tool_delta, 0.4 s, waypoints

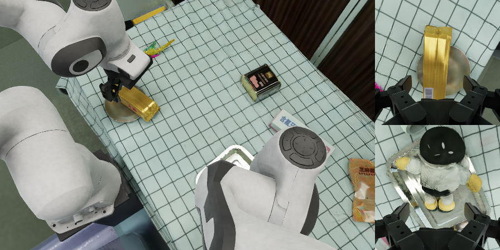R 167 731 127, 0 100 0, -98 0 -21, 85. L -172 735 408, 0 100 -1, -56 -1 -83, 82. Camera 832, 0 93 37, 100 0 0

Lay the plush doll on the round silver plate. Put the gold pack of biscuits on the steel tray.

R487505564500500504500 L496496549500499506488
